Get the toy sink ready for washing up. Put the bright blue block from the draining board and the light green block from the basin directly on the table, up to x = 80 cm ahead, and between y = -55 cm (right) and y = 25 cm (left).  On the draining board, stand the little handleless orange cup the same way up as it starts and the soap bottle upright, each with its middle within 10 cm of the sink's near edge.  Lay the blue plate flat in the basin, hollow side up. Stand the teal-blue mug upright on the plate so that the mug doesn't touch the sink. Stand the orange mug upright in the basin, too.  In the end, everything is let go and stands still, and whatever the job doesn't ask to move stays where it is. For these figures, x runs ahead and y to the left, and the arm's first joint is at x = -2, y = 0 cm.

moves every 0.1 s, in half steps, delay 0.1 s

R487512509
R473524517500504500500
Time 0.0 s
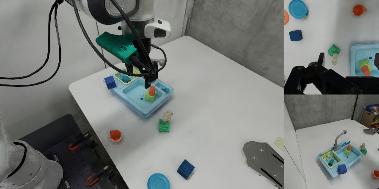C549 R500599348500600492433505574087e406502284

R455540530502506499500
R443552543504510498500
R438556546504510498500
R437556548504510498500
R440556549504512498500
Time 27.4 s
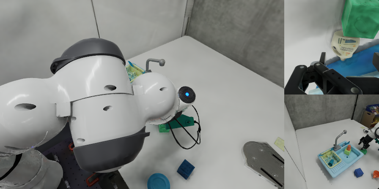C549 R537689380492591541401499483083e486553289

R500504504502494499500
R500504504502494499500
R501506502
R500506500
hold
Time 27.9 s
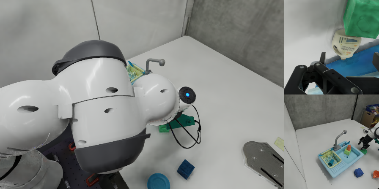C549 R537689381492591542402500481083e486554289

hold
hold
hold
hold
hold
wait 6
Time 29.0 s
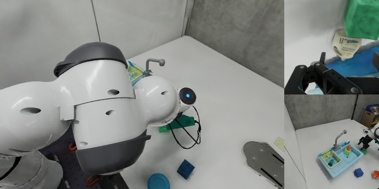C549 R537690381491590542402500480083e487555289

R497512506
R496526513500502500500
R496538518
R496546522
R501550524
R507548521498504496500
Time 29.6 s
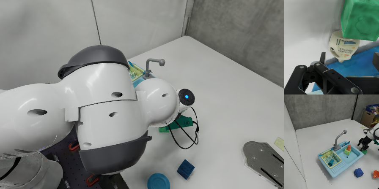C549 R535693382489590542402498480083e488557290

R511538517499504494500
R513534516499504494500
R513530516499506494500
R512530514499506494500
R512526514499506494500
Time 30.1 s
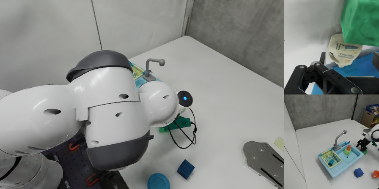C549 R534698384489590542402497480083e489561293

R512526514499506494500
R512528514499506494500
R512528514499506494500
R511524512499506494500
R510520511499506494500
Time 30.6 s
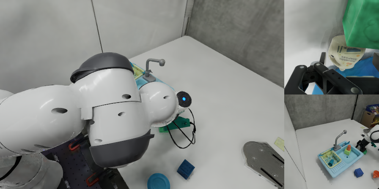C549 R534700386489590542402497479083e489563294

R511516508499506494500
R512514505499506494500
R512512505499506494460
R509512504500506496460
R507510505498504496460
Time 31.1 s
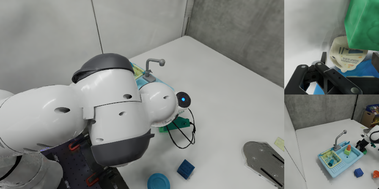C549 R535701386490590542402498480075e489564295

R505508504499502498460
R503506501499500498460
R502506499499500498460
R498506496500500500460
R498506496
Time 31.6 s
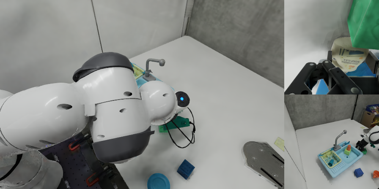C549 R536702387492591542402500482062e489565297

R498506496
R498506496
R498506496
R498506496
R498506496
R498506496
R498506496
R498506496
R498506496
R498506496
R498506496
R503494496
R509482495
R526474498
R544468502
R560466503
R570466504
R579472495
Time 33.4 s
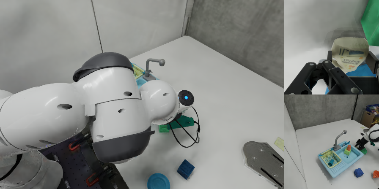C549 R543699387494591541401502483062e489565297

R582478484500496504490
R557484488503494505490
R551490471505494504490
R546494458505494506490
R541494454505494506490
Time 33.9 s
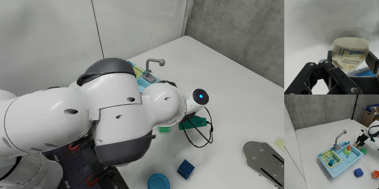C549 R556698383495592540401502484062e490568296

R540492452505494506490
R533490460505494506490
R527488470505494506490
R516486483507494505490
R509492491507494505490
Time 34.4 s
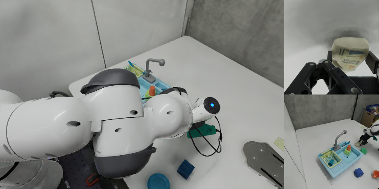C549 R565699373496592539401502484062e491572292

R503496494508494507490
R502498495508494507490
R503498496508494507490
R501498497507494505490
R498498501507494505490
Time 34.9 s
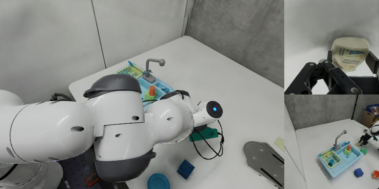C549 R567702371495592539401502484062e491574291

R496502502505494506490
R496502500505494506490
R496502500505494506490
R494502501505494506490
R494502501505494506490
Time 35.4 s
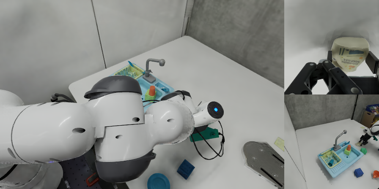C549 R567702371495592539401502484062e491575291

R494502501505496506490
R494502501505496506490
R494502501505496504490
R494502501505494504490
R494502501505494504490
R494502501505494504525
R494502501505494504525
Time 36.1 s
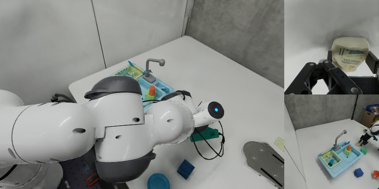C549 R567702371495592539401501484062e491576291

R494502501505494504525
R494500501505494504518
R496492500505496504509
R499486503505498504500
R499484503
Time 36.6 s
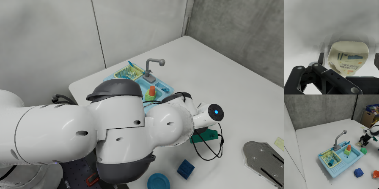C549 R566704371493591540402500482087e492577291

R498488501
R497494499
R495498498
R495500498
R496500500
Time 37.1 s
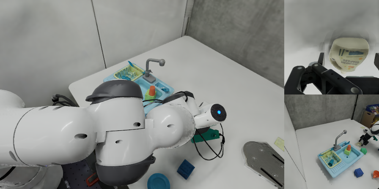C549 R567702371492591542402499482087e491577292

R496498497485500497500
R496496497470500495500
R497492495457500491500
R503486494447502489500
R511478492442502488500
R516474487441504486500
R521478484443504485500
